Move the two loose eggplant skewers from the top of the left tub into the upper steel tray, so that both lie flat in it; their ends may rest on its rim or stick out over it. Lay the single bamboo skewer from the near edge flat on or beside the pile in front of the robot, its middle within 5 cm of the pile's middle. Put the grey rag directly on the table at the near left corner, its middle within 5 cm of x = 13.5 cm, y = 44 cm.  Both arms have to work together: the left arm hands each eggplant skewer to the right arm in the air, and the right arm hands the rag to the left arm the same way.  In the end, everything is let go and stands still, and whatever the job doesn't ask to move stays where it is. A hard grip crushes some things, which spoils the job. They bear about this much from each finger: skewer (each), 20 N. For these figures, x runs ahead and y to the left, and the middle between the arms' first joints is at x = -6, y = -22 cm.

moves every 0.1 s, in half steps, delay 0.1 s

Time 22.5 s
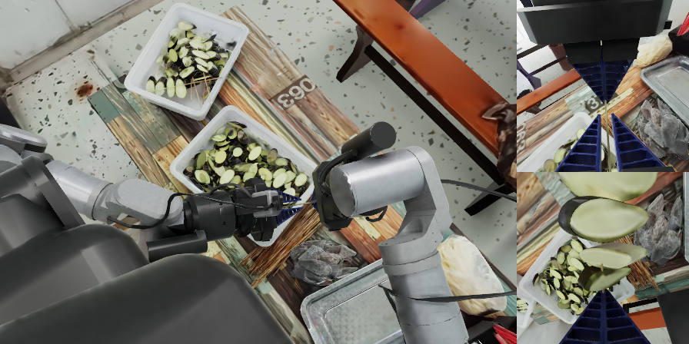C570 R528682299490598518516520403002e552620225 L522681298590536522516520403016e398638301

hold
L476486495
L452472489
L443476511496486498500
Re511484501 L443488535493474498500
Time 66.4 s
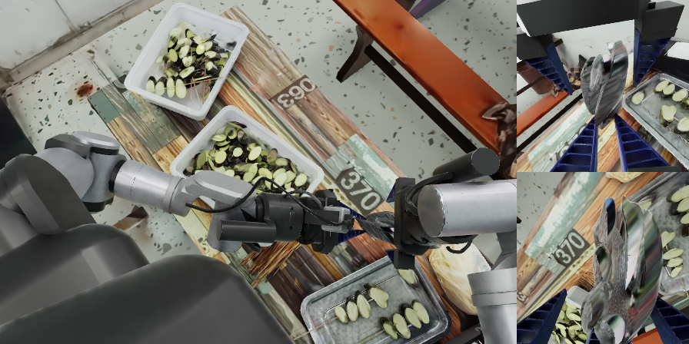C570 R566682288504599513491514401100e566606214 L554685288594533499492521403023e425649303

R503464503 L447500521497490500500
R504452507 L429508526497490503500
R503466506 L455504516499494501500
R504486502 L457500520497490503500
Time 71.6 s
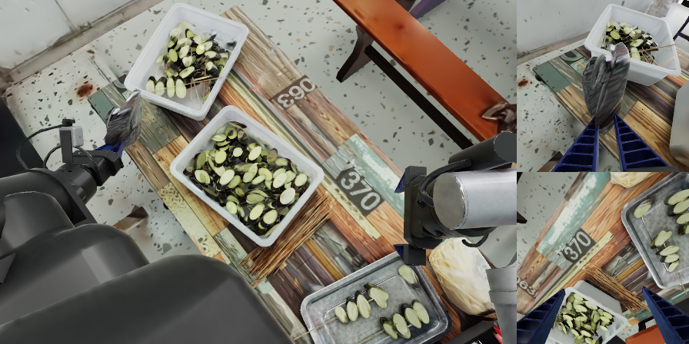C570 R566674289504599514491515401102e567602215 L413705344520551584597478491021e388627235

L475538544497482494500
L472544552497478494500
L481530536497486497500
L492530539497488494500
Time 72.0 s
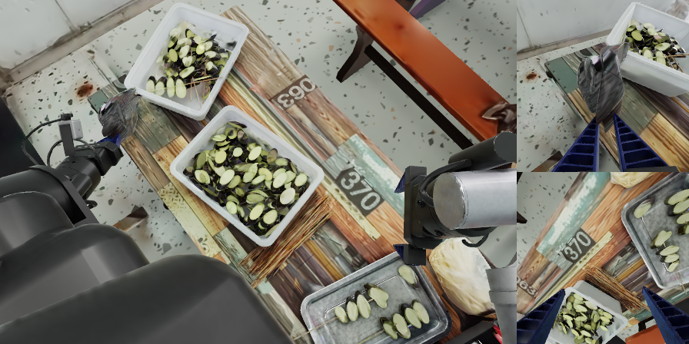C570 R566674289504599514491515401102e567602215 L408712352511552585597475503020e390635241

L493534546497486494500
L499534550497486494500
L497528541496490496500
L497516527497494497500
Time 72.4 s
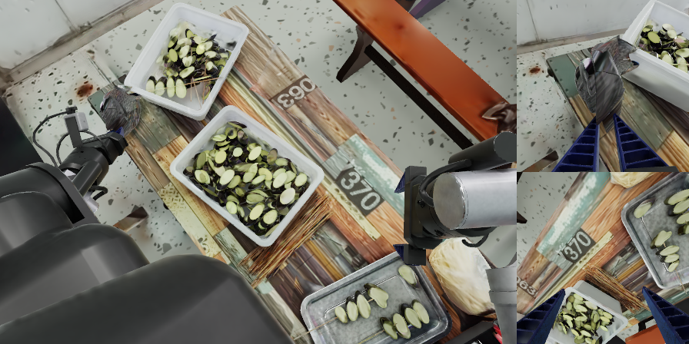C570 R566674289504599514491515401102e567602215 L406719360505554584595472512020e393641248

L500512521499494499500
L505514520499494496500
L506512522
L503508519499498499500
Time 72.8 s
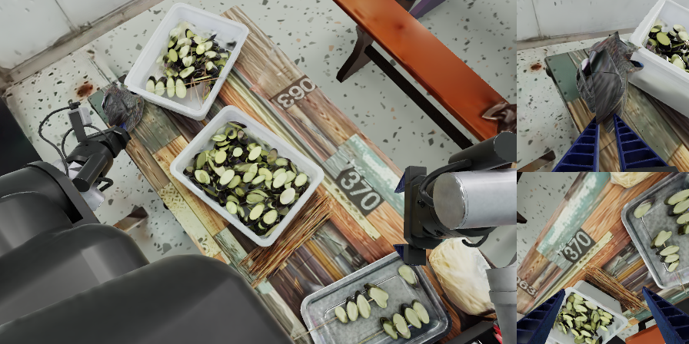C570 R566674289504599514491515401102e567602215 L406722365503555584594471516020e395643253

L503506516499496499500
L505506514
L505508514
L504508513500496497500
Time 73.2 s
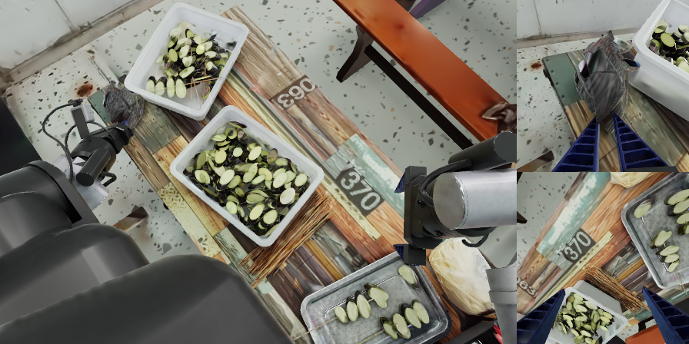C570 R566674289504599514491515401102e567602215 L406723367502556583594470518020e395645256

L504504510
L504500504e492496510
Le490494509
hold
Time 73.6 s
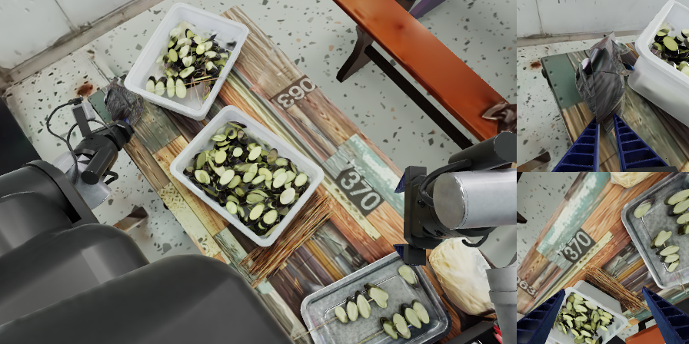C570 R566674289504599514491515401102e567602215 L406724369501555583593469520020e396645257

hold
hold
hold
hold
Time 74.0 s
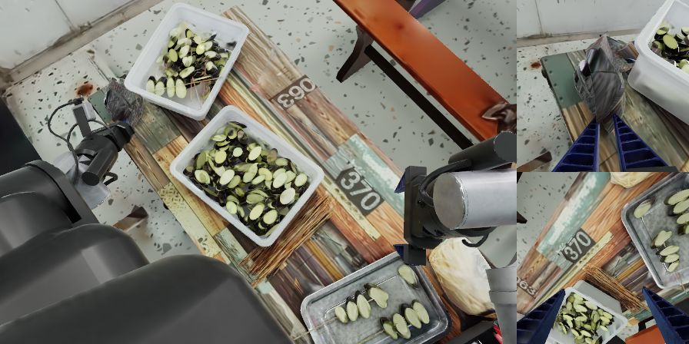C570 R566674289504599514491515401102e567602215 L406724369501555583593469519020e395645258

L501500501500502500540
L501500501500502500540
L500500500499500501540
L499502499499500501540
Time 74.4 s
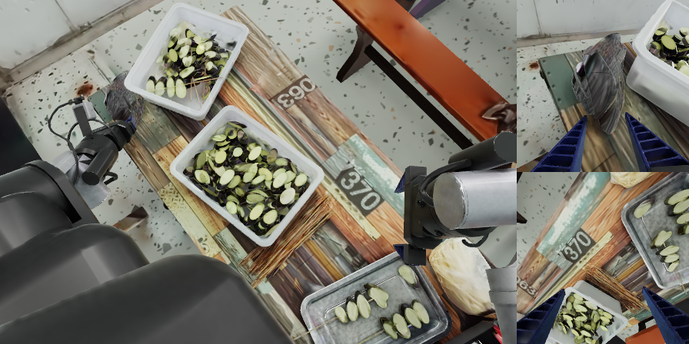C570 R566674289504599514491515401102e567602215 L407724369501555583593469519058e395645258

L500500500500500500539
L500500500500500500524
L497500500500500500508
hold
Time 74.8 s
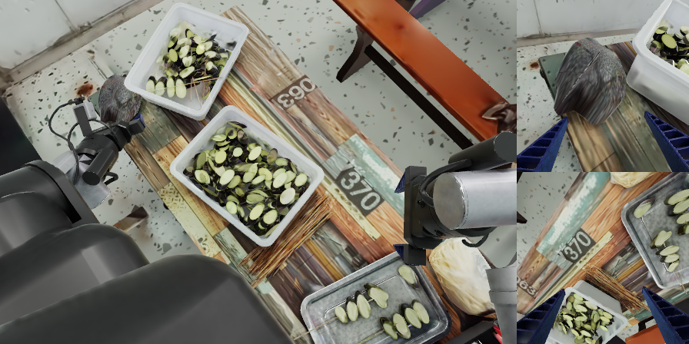C570 R566674289504599514491515401102e567602215 L407724369502556583593469519103e395645258

hold
hold
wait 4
L502476493
L505452485
